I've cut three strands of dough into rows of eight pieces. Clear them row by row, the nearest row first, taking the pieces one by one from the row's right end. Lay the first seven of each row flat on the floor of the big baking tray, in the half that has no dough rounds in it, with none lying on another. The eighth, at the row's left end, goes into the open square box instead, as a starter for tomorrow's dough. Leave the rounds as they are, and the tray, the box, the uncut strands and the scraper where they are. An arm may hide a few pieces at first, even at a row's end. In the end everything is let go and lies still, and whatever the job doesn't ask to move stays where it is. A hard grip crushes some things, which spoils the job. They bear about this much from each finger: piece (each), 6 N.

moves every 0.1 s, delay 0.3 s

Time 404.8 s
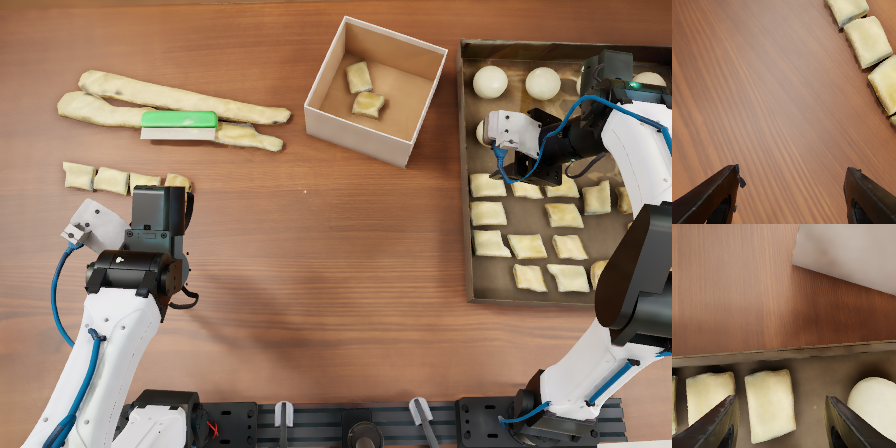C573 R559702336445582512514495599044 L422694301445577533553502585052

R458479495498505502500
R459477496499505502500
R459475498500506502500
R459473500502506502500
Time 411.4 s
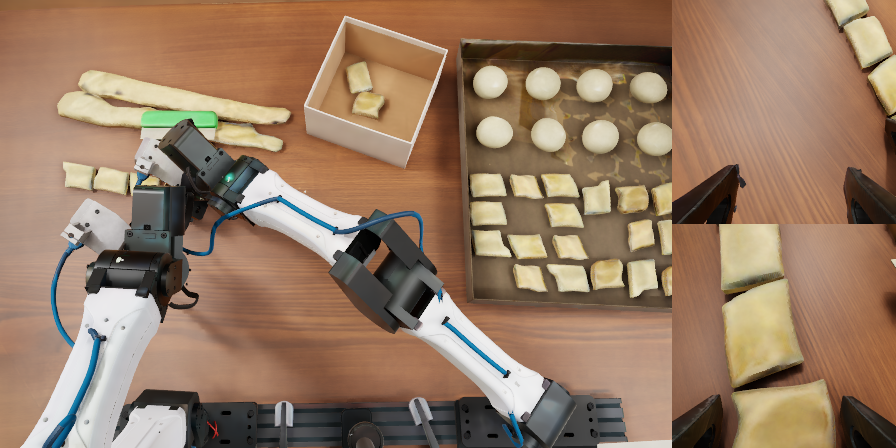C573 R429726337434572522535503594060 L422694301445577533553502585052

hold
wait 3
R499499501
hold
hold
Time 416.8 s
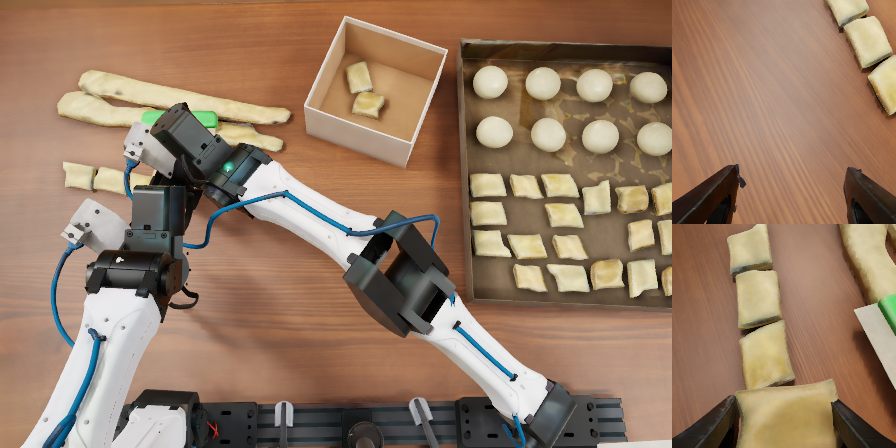C573 R429712337432569524535502594044 L422694301445577533553502585052

R522467503504502505500
R528459504505503506500
R533460503504504506500
R538467501503506504500
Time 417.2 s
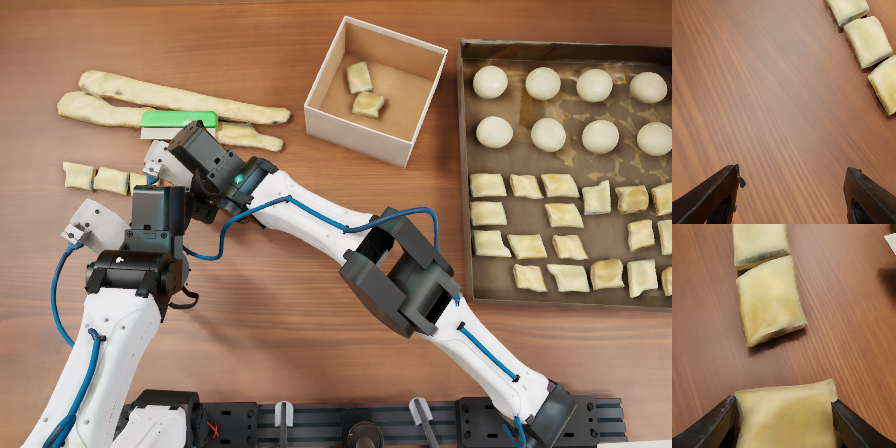C573 R436722334436574522536504593044 L422694301445577533553502585052

R540473500503507504500
R540476500503508503500
R541476500502508503500
R541476501502509503500
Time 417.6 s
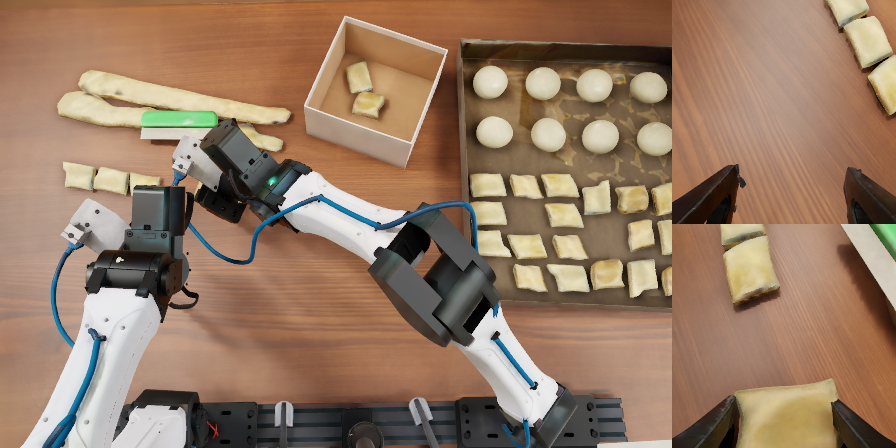C573 R448716333436572526540503591044 L422694301445577533553502585052

R541475502503510504500
R540476501503511504500
R541478501503511503500
R541479501502512503500
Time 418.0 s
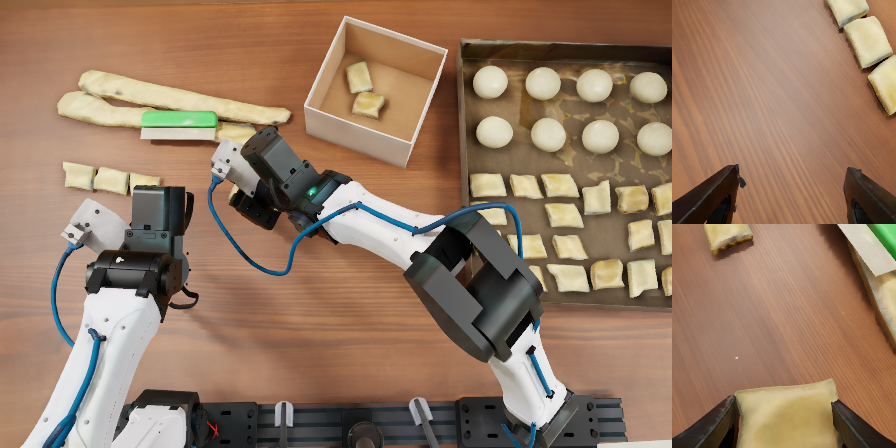C573 R464714331439572532548502588044 L422694301445577533553502585052

R542480502502512503500
R541480502503513503500
R541481501503513503500
R542481501503513503500
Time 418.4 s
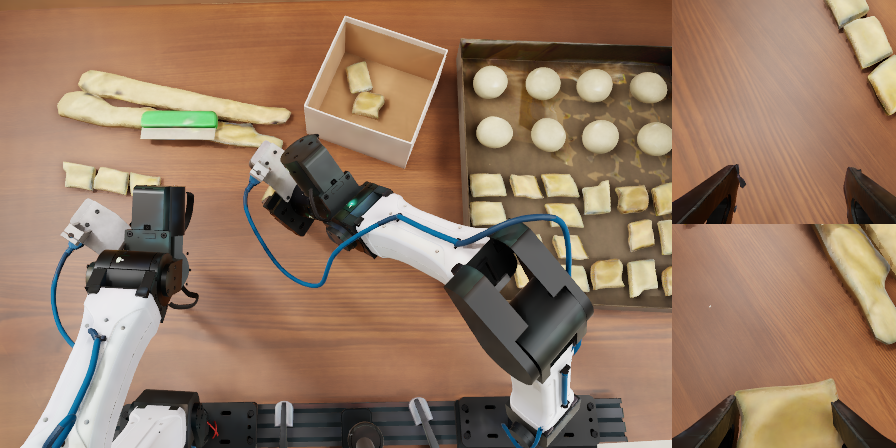C573 R477713329442572537556502583044 L422694301445577533553502585052

R543482501502513503500
R543483502503514503500
R542484501503514503500
R533485502503511503500
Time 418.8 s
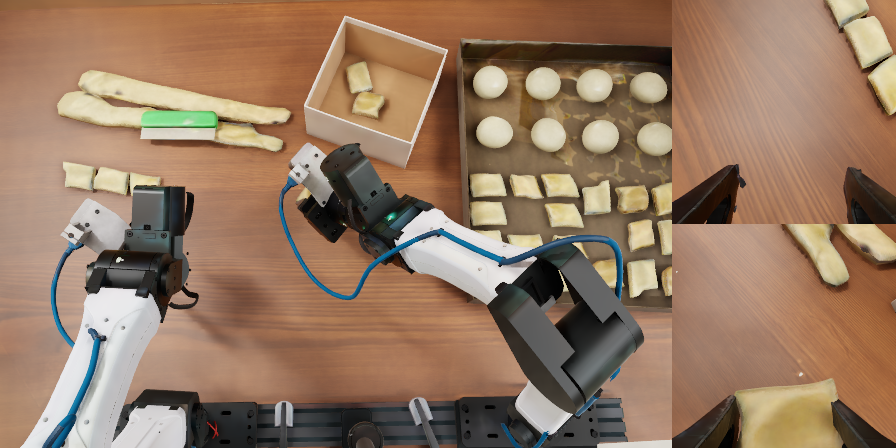C573 R493711327448573545567502574044 L422694301445577533553502585052

R534486502502512503500
R537486501502512502500
R541487500502513502500
R543487499502514502500
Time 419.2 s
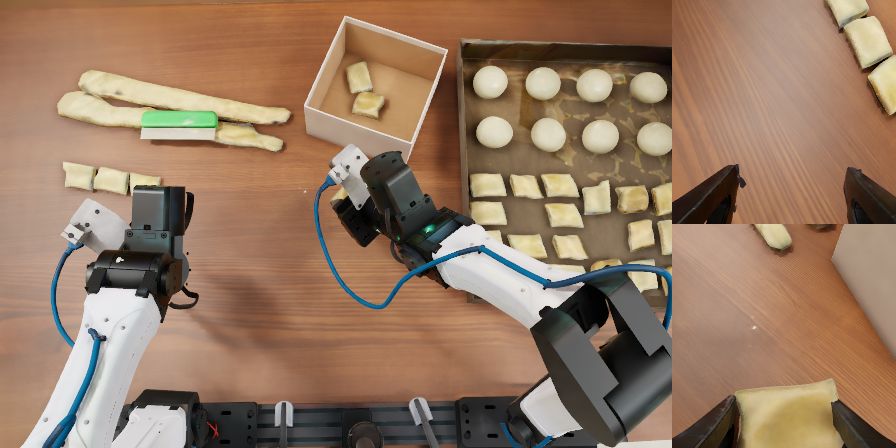C573 R504709326453572551574502567044 L422694301445577533553502585052

R544490497502514501500
R544491497501514501500
R544491497501513501500
R545491497501513501500
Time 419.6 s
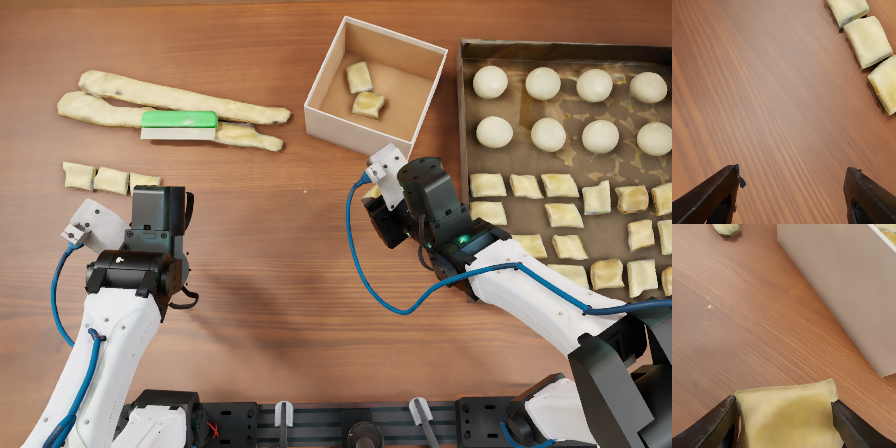C573 R518707325459571557582502557044 L422694301445577533553502585052

R544492497501513501500
R543493496501512501500
R543495496501512501500
R531495496501508501500
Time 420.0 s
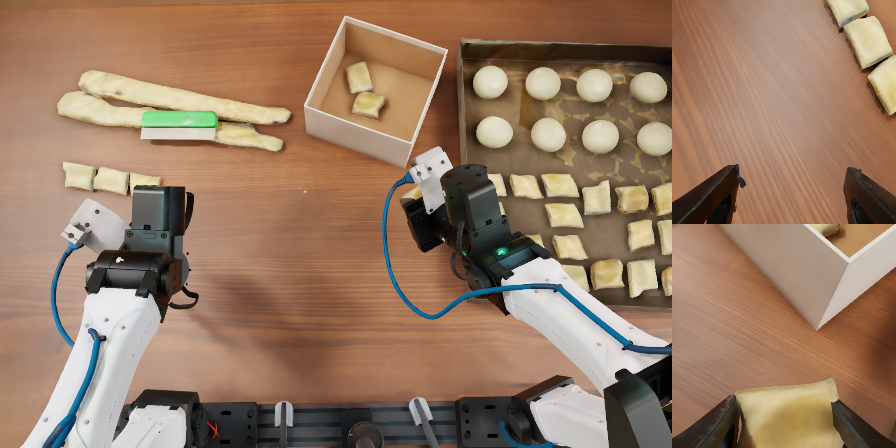C573 R533706323468572562590502544044 L422694301445577533553502585052

R530496496501507501500
R533497495501507501500
R539498494501508501500
R538498494501507501500
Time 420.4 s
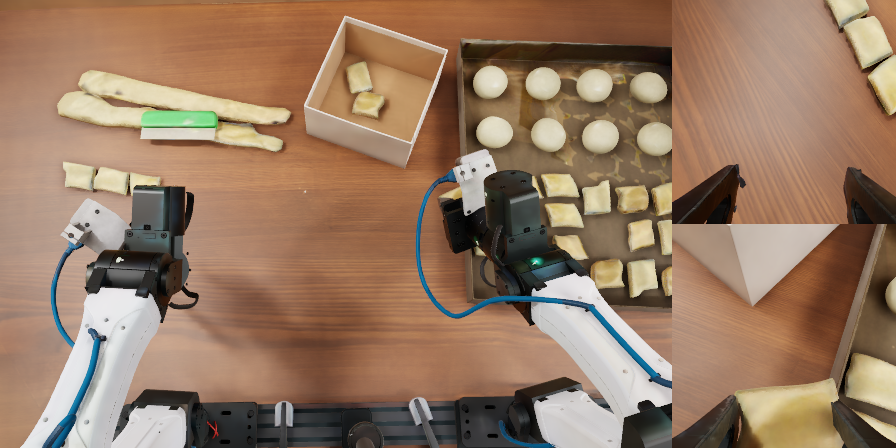C573 R547705322477572566595502531044 L422694301445577533553502585052

R537500494501506501500
R536503494501506501500
R535505493501505501500
R535506494501504501500
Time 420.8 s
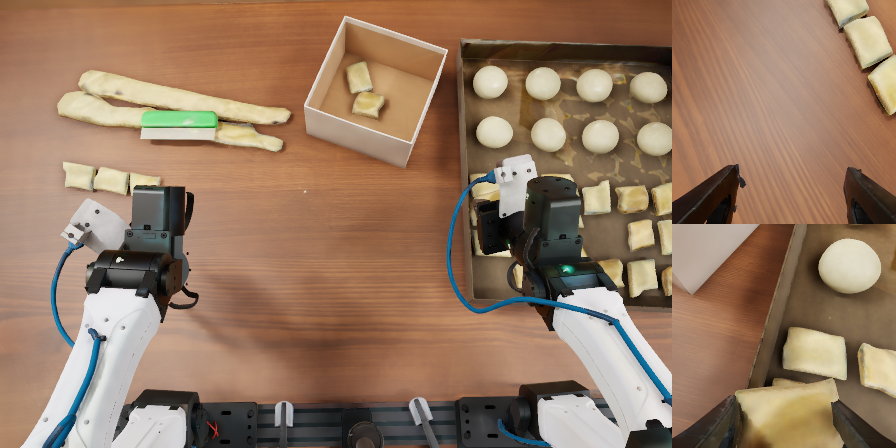C573 R561706320486572568598502518044 L422694301445577533553502585052

R535505496502503501500
R534505497503503500500
R533509496501502501500
R533510495501502501500
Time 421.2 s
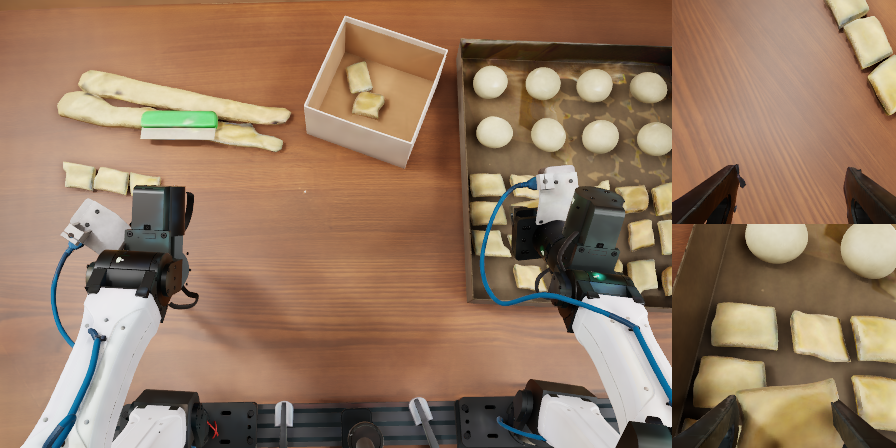C573 R576708317494573569600502506044 L422694301445577533553502585052

R534510497501501501500
R534508497502500500500
R533508498502499500500
R535504501503498500500
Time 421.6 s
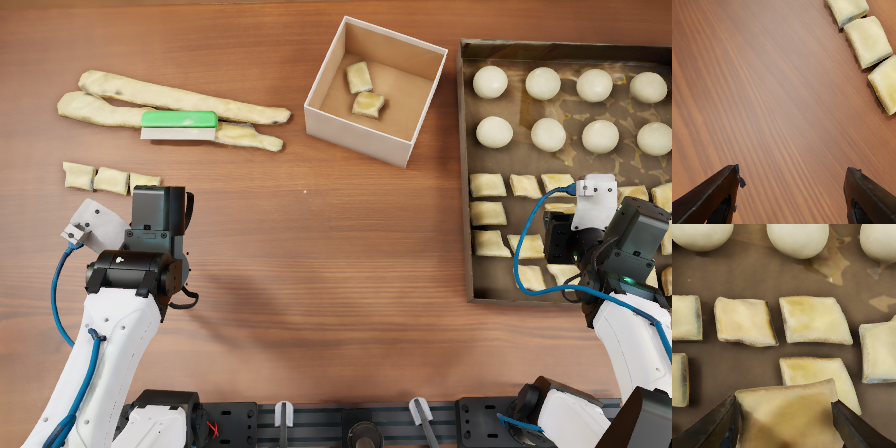C573 R590712315501573569600502496044 L422694301445577533553502585052

R533502504504496500500
R533498508506495498500
R526495512507494497500
R520496513506495498500
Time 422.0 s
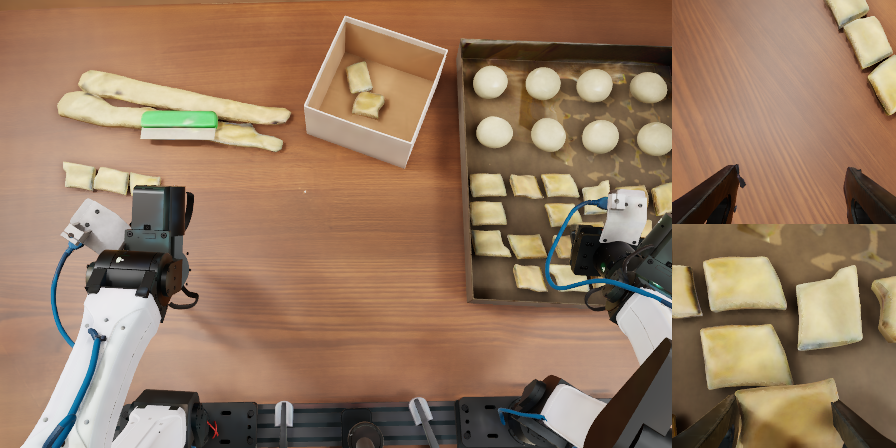C573 R602718311503575566599504490044 L422694301445577533553502585052

R507503509504495500500
R500508504503496501500
R495510500502496502500
R494508498501497502500
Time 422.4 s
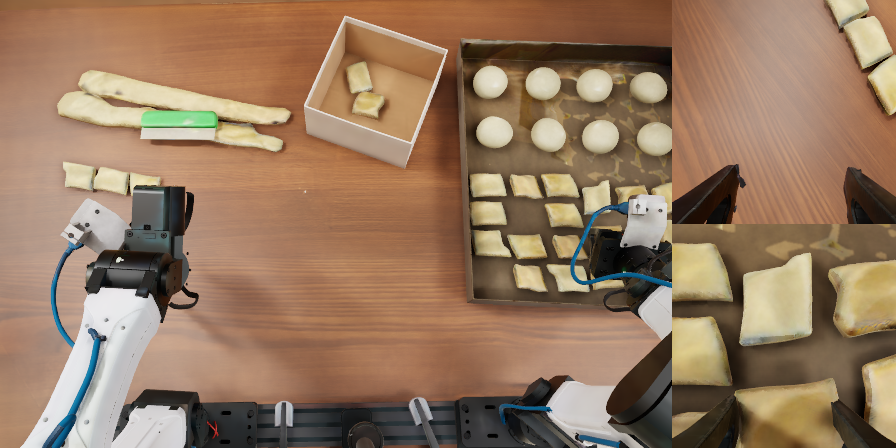C573 R610722311503575567600504491044 L422694301445577533553502585052

R493509498501498502500
R496509501502498501500
R495510501
R494511499500498503500
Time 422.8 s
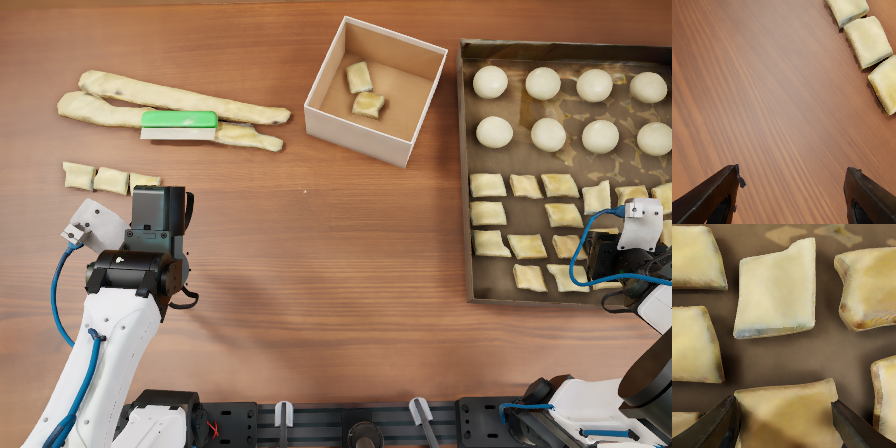C573 R610725311501574567600504493044 L422694301445577533553502585052

R498505502500499501500
R503500506501499499500
R502500504
R503500504
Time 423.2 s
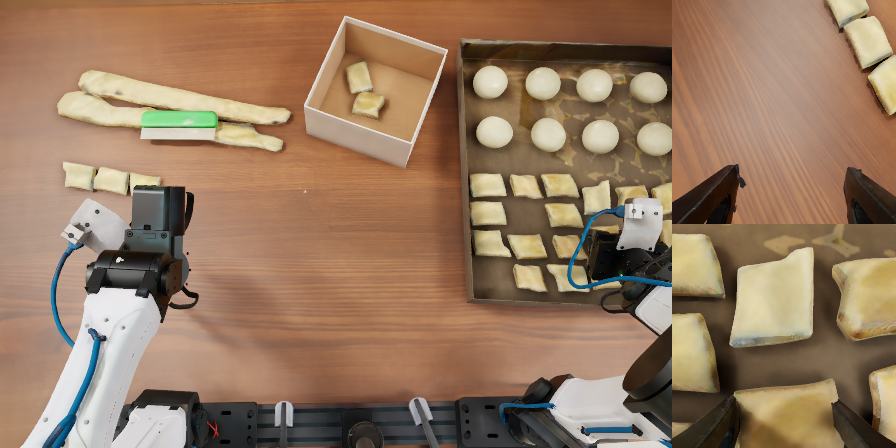C573 R610725312502572569600503494044 L422694301445577533553502585052

R503500503
R503500503
R503500504
R503500504
R503500503
R503500503
R502500502
R502500502
hold
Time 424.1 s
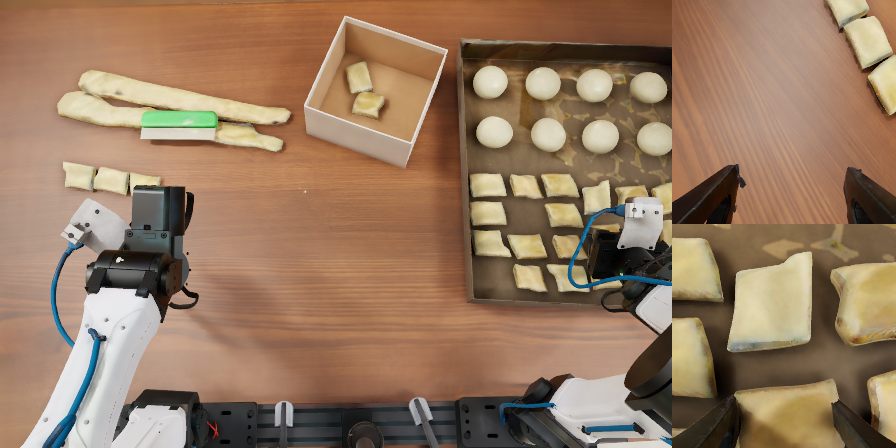C573 R610725312502572570600503494044 L422694301445577533553502585052

hold
hold
hold
R500500500500500500509
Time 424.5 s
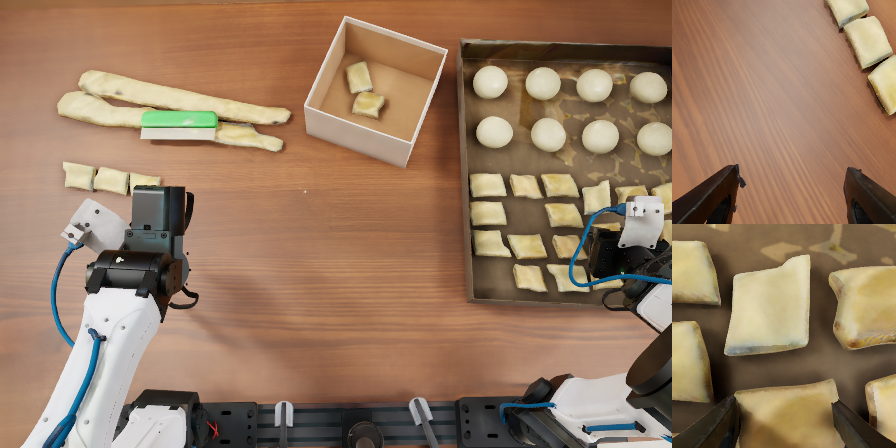C573 R611725313502571570600503494044 L422694301445577533553502585052

R500499500500500500509
R500494500501500499505
R500488501503500499500
R500479501504500497500 L499502504
R500470501505500496500 L499504507
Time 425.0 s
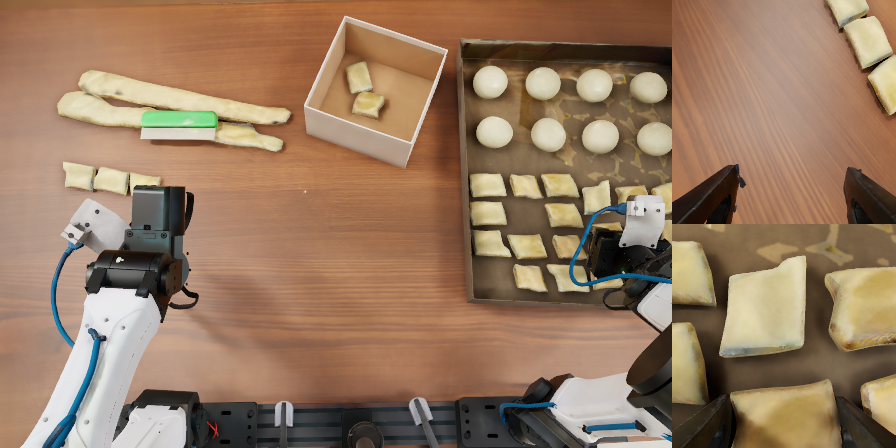C573 R611725313502572570600503494051 L422694301445577533553502585052

R500463502508499495500 L498507512500499500505
R499462503508499494500 L497509515499498500505
R504464503506499496500 L495510518499497499500
R509467504504499498500 L495508523501495499500
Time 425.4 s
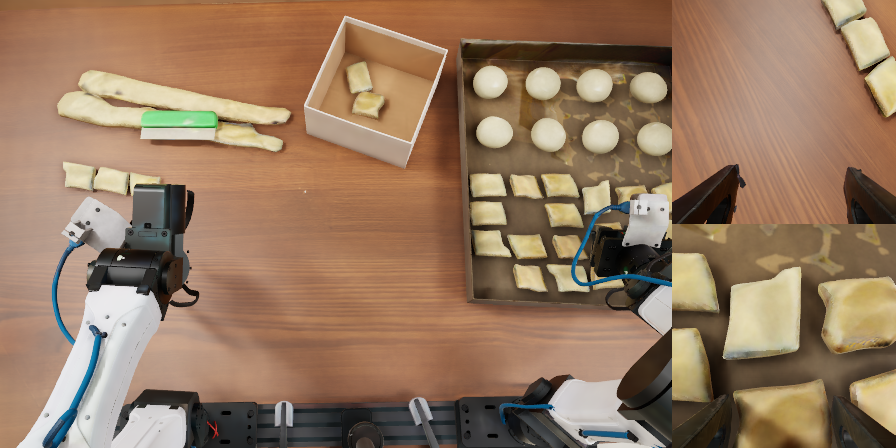C573 R612721313505571571600500493051 L422695302445576533553501585053

R519469508503498499500 L495506527502493499500
R526469510503498499500 L495506529503490499500
R529471511501497501500 L493508531503487500500
R528477511498496503500 L491509533504484500500
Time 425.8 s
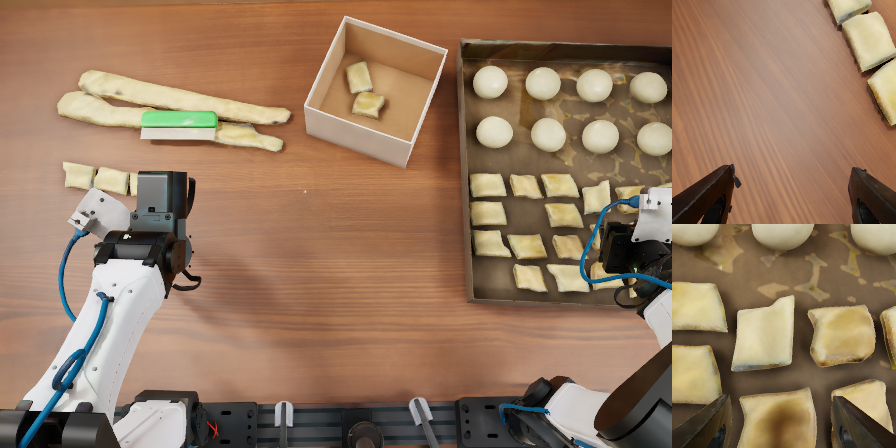C573 R613713313506570571600498494051 L421700307444578529550504586057

R530478511497496503500 L490511536504481501500
R533476512497496503500 L489512538505479501500
R532476511499496502500 L489513536504481501500
R528478511502497500500 L489512532504484501500
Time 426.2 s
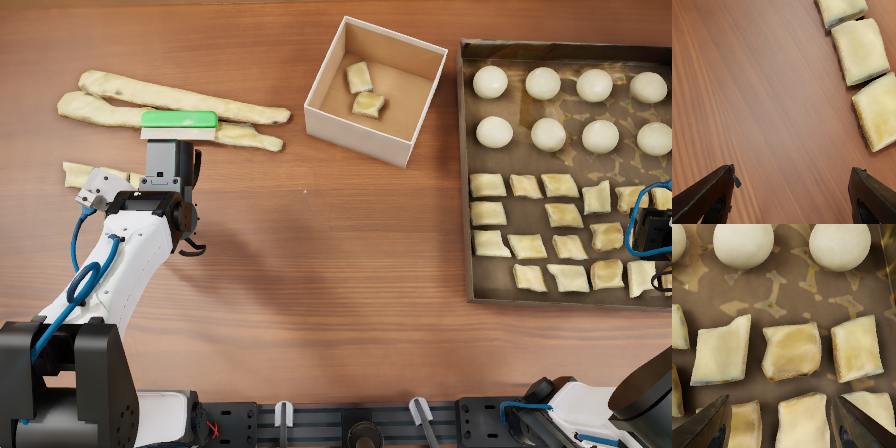C573 R623707315504574567600501493051 L420705317442578521540505591057

R519482508503497500500 L491508525504488501500
R512486506503497501500 L492506521504492502500
R510487505504497501500 L493506518502494502500
R508488504504498501500 L493506516501496502500
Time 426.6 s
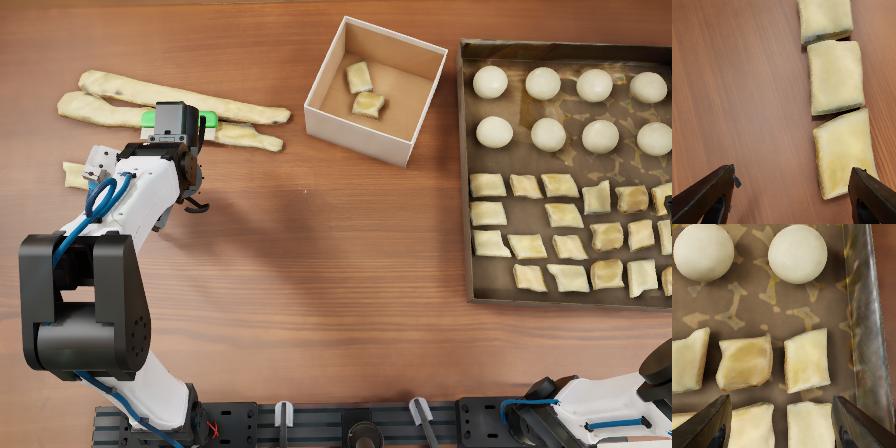C573 R633702318502578562600502494051 L418710328439578513525504597057

R506488504504498501500 L493505514501497501500
R504489503504498502500 L494503510
R502491503504499502500 L495503510
R500492502504499502500 L496504510
